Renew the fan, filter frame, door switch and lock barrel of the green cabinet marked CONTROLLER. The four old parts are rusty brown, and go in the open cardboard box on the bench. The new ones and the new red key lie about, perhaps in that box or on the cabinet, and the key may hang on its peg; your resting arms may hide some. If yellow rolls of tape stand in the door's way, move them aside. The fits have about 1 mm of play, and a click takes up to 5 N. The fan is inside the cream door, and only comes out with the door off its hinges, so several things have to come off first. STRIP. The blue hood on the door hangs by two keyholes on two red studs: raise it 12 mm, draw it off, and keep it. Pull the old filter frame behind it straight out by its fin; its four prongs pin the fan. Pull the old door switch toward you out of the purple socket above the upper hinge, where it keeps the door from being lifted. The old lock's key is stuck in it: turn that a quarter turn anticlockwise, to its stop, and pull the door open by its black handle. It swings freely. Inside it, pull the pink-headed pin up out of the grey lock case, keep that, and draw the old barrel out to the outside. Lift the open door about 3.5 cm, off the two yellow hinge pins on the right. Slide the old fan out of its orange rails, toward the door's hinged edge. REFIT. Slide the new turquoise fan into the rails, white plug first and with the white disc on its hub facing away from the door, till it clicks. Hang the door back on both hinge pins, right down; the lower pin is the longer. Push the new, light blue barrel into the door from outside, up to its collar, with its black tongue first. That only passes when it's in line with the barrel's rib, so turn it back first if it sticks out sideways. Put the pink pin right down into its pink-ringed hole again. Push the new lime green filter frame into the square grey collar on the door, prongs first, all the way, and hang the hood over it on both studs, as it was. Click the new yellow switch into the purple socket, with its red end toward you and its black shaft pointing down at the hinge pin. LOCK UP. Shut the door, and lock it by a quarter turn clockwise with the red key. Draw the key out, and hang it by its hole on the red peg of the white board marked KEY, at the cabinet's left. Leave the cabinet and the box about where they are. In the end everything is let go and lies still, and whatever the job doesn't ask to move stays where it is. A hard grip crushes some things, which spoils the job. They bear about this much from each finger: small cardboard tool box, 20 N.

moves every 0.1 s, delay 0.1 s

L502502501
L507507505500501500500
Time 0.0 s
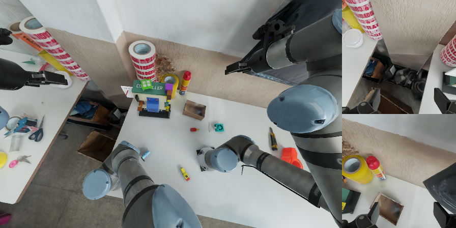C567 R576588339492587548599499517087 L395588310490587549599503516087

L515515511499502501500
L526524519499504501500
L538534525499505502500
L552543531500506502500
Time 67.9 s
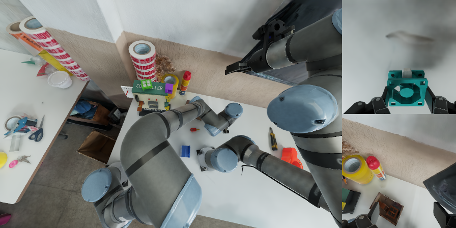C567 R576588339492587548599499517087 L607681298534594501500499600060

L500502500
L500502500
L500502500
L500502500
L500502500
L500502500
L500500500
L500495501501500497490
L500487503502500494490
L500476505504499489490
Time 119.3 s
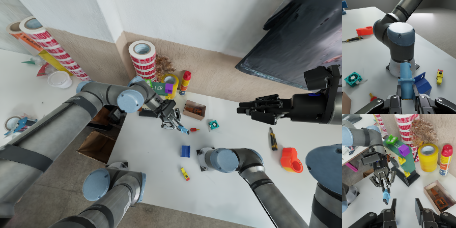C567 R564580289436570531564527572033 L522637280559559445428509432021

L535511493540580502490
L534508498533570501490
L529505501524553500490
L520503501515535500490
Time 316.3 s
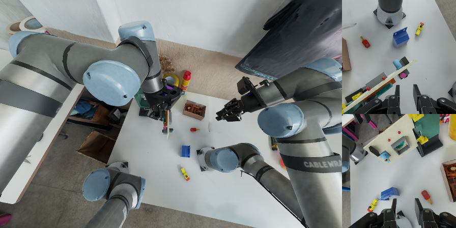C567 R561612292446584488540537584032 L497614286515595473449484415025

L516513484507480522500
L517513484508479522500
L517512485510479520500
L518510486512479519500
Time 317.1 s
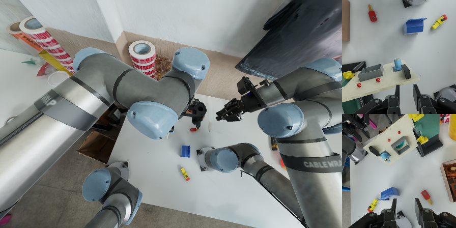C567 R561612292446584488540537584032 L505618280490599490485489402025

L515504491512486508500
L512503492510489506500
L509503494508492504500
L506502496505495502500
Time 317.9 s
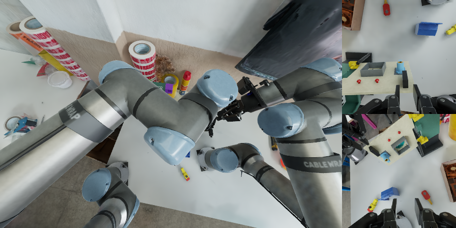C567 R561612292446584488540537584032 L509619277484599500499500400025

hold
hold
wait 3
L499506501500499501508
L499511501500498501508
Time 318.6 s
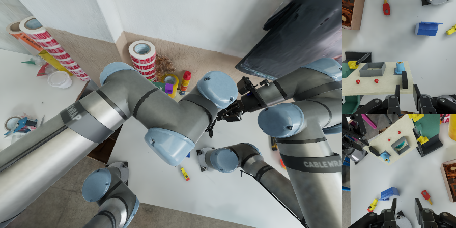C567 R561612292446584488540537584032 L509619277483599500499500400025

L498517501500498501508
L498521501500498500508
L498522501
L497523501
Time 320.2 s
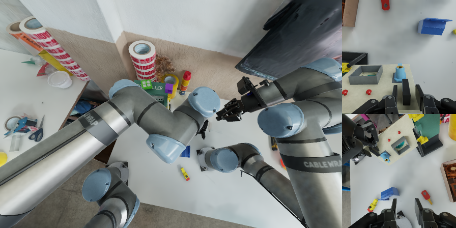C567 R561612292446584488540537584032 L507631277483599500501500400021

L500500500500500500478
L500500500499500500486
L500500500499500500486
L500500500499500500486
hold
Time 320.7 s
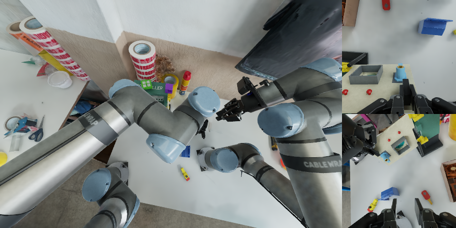C567 R561612292446584488540537584032 L507631277483599500502500400013

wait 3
L494500500500504500490
L488500500500508500490
L486500500500509500490
L482500500501511500490
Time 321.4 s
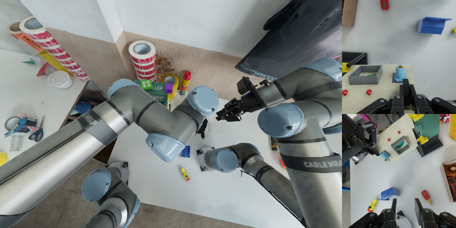C567 R561612292446584488540537584032 L506631277483599500498499400013

L480500501501512500490
L478500502501514500490
L477500502500514500490
L477500503500515500490
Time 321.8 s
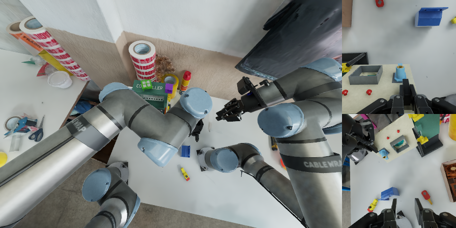C567 R561612292446584488540537584032 L501631277483599502488500401013

L476500504500515500490
L476500505501515500490
L476500505501515500490
L476500506501515500490
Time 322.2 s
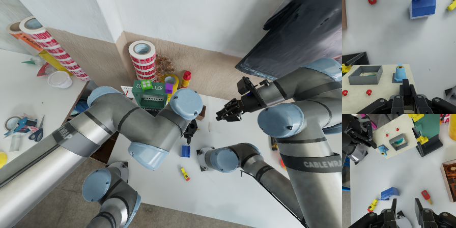C567 R561612292446584488540537584032 L496631278484599504476500403013

L476500507501515500490
L476500508500515500490
L477500508500515500490
L478500509500515500490
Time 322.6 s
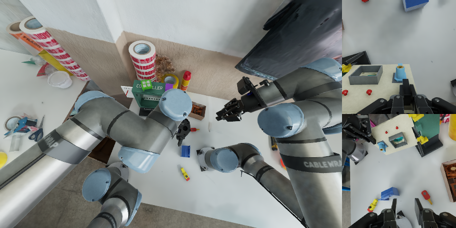C567 R561612292446584488540537584032 L490631279484599506464500407013

L478500510501515500490
L478500511501515500490
L479500511501515500490
L479500512501515500490
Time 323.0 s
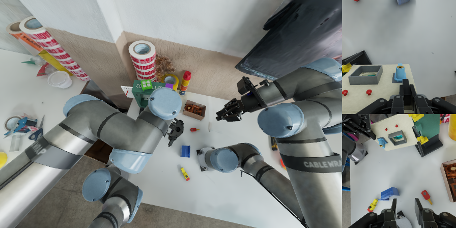C567 R561612292446584488540537584032 L484631281485599508451500413013

L479500513501515500490
L479500514501516500490
L480500514501515500490
L481501514500515500490
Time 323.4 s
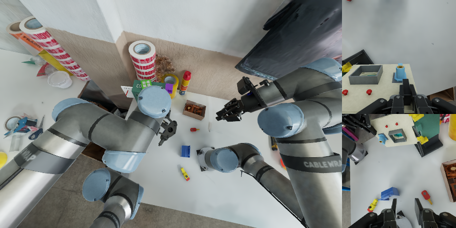C567 R561612292446584488540537584032 L479631284486599510442500419013

L481501515500515500490
L482501516500515500490
L483501516500515500490
L483501517501515500490
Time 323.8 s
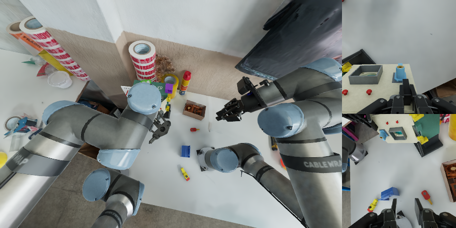C567 R561612292446584488540537584032 L475632287487599511432500427013

L484500517501515500490
L484500518501515500490
L485500518500515499490
L486500519500515499490
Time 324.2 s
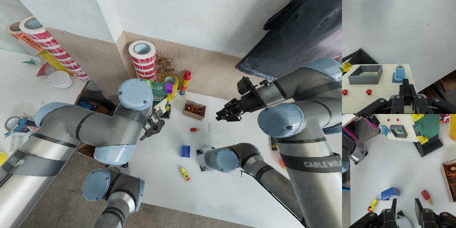C567 R561612292446584488540537584032 L470632291488598513424500435013

L486501519500515499490
L487501520500516499490
L487501520500515500490
L488501520501515500490
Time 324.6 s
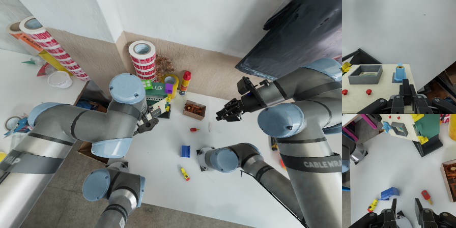C567 R561612292446584488540537584032 L467632295491599514416500446013

L489500521501515500490
L490500522501515500490
L490500522500515499490
L491500522500515499490
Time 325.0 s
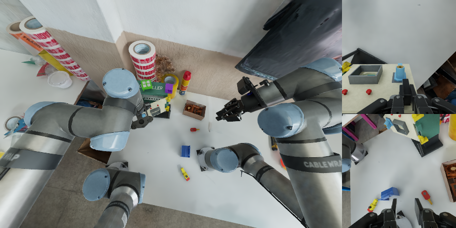C567 R561612292446584488540537584032 L464632300492598516410500456013

L492500523500516499490
L492500523500516499490
L493500522500516499490
L494500523500516500490
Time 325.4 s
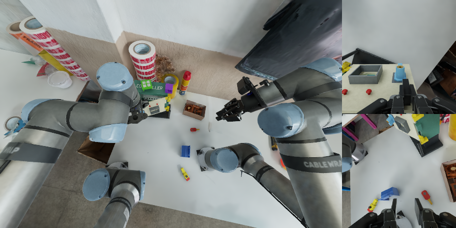C567 R561612292446584488540537584032 L461632306494598516405500468013

L495500523500515500490
L495500524500516500490
L496500523500515499490
L497500524500515499490
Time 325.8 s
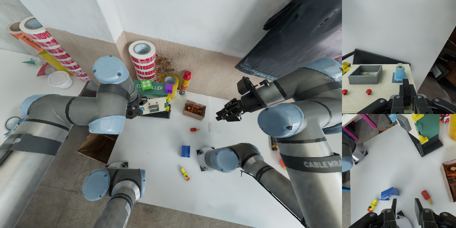C567 R561612292446584488540537584032 L459632311496599517402499480013

L498500524500515499490
L498500524500516499490
L499500524501515500490
L499500524501515500490
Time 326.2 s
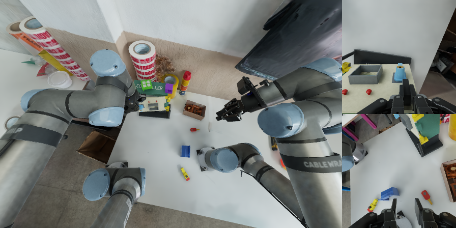C567 R561612292446584488540537584032 L458632317499599517400500493013

L500500524501515500490
L500500520500513499490
L501500514500510499490
L501500509500506499490
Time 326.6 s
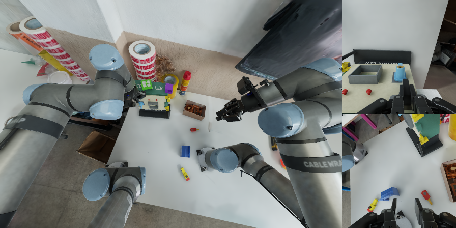C567 R561612292446584488540537584032 L458632322501598518400500504013

L501500505500503500518
L501500502500502500518
L501500501500501500518
L501500501500501500518
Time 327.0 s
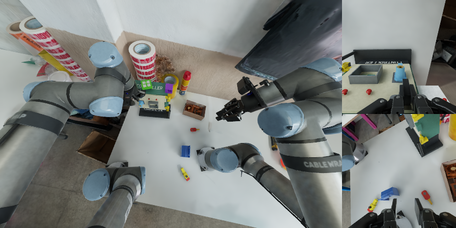C567 R561612292446584488540537584032 L458632323501598517400500507018

L501500500500501500513
hold
hold
hold
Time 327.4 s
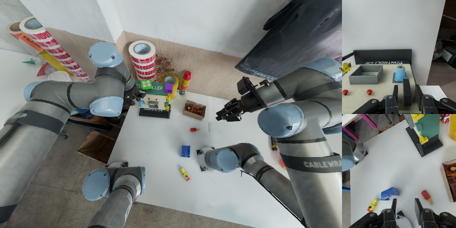C567 R561612292446584488540537584032 L458632323502598517400500507031

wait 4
L499493499
L499488498
L499486498
L500483497501499500500
L500481496501498500500
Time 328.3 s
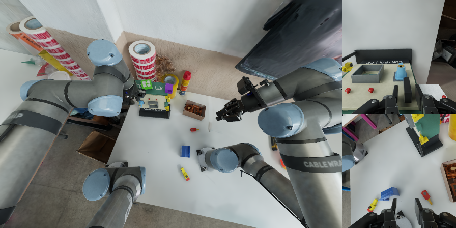C567 R561612292446584488540537584032 L458629323502598518400500508031

L500479496502497500500
L500482496502498500500
L501482494505494500500
L501482492507491501500
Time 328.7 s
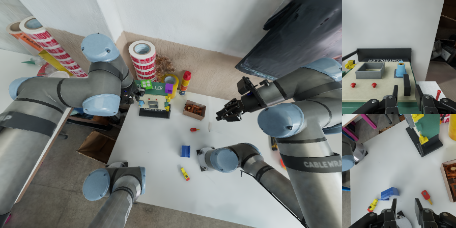C567 R561612292446584488540537584032 L458625322501598519400500506031

L501485493507491501500
L502486492510488500500
L502487491512485499500
L503487491512485498500
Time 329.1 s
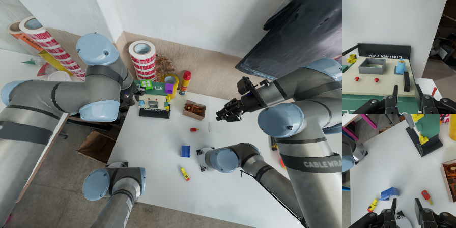C567 R561612292446584488540537584032 L459620320499597526400500497031

L503488491512485498500
L502492493509489498500
L501495495506492499500
L500498497503496500500
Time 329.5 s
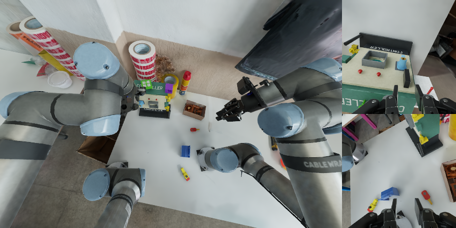C567 R561612292446584488540537584032 L459618318497594535401502486031

L500500498
hold
hold
hold
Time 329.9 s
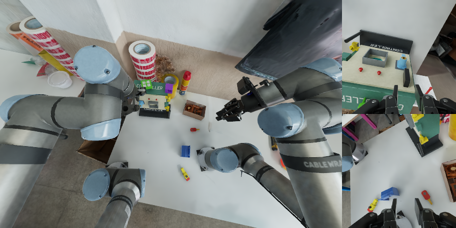C567 R561612292446584488540537584032 L459617318496593536401502484031

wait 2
L503496504502499501500
L512484514508496505500
L526468525517493508500
L541450533525490509500
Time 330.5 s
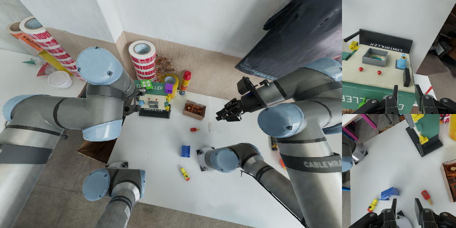C567 R561612292446584488540537584032 L462615320491591541402499481031

L552441534530489508500
L550444528528490505500
L539458519521493502500
L526473511514495500500
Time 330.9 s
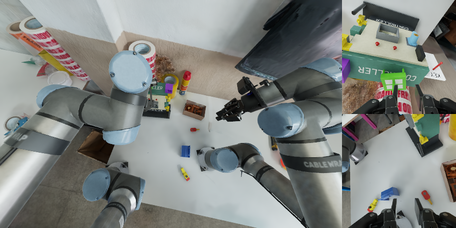C567 R561612292446584488540537584032 L472603327483580557404498474031

L514485506508498500500
L507492503504499500500
L503496502
L502498501
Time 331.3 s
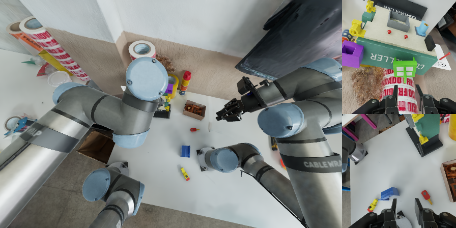C567 R561612292446584488540537584032 L475600328481576562404500472031

L501498501
hold
hold
hold
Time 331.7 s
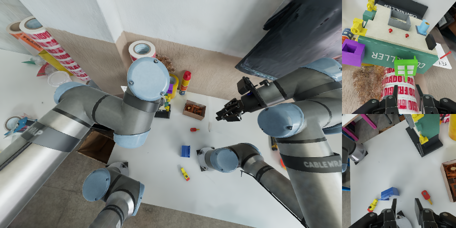C567 R561612292446584488540537584032 L475599329481576562404500472031

hold
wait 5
L498505503
L497510506
L497510506
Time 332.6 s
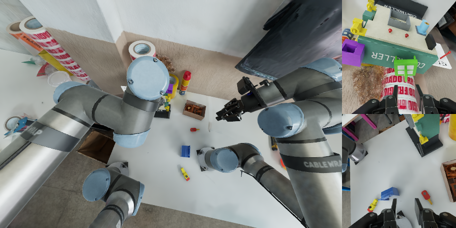C567 R561612292446584488540537584032 L475600329481576562404500472031

L496514508
L496516510499500500500
L495518511
L495520513
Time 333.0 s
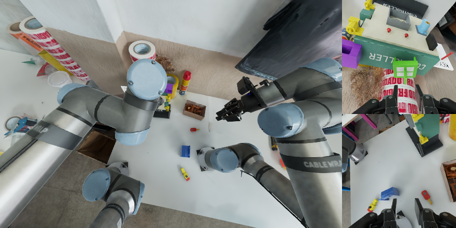C567 R561612292446584488540537584032 L474603331481576562404500472031

L495520514
L496518512
L497517512
L497516512
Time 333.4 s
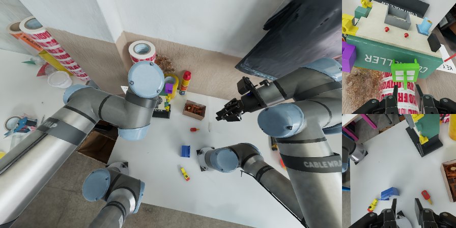C567 R561612292446584488540537584032 L473607334481577562404499472031

L498513510
L498512509
L498511508
L498510507
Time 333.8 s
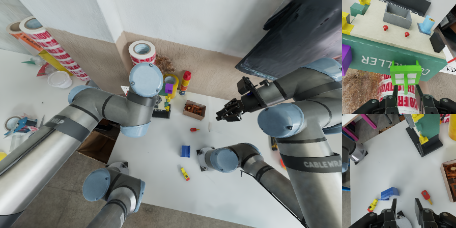C567 R561612292446584488540537584032 L472610336481577562404499472031

L498509506
L499507504
L499505503
L500503502500500500468
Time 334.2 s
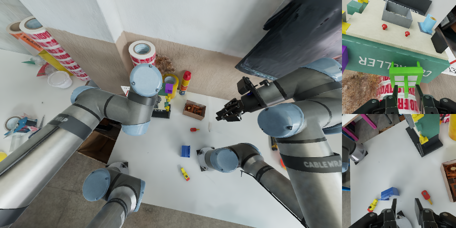C567 R561612292446584488540537584032 L472612338481577562404499472031

L500502501500500500468
L500501500500500500468
hold
L500501500500500500480
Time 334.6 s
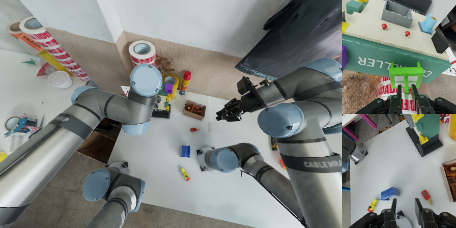C567 R561612292446584488540537584032 L472612338481577562404499472007

L500501500500500500492
L500501500500500500492
L500501500500500500492
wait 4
L500495500
L500490500
L500484500
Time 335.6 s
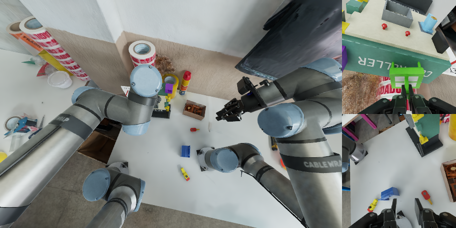C567 R561612292446584488540537584032 L472612338481577562404499472007

L500479500
L500479500
L500479500
L500480500
